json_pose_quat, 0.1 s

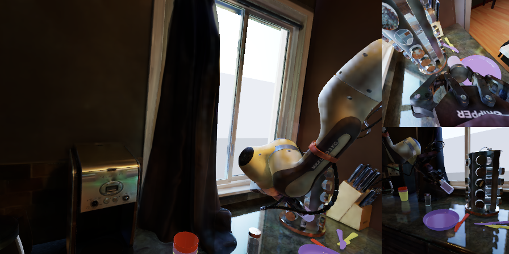R 442 -155 181, -10 -79 -60, -91 31 -26, 44. Camera 32 588 525, 86 -50 -10, -50 -86 8
{"arm": {"position": [0.442, -0.155, 0.181], "rotation": [0.283, 0.473, -0.759, 0.346], "gripper": 0.044}}

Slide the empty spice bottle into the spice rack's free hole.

{"arm": {"position": [0.467, -0.162, 0.207], "rotation": [0.334, 0.497, -0.675, 0.432], "gripper": 0.003}}
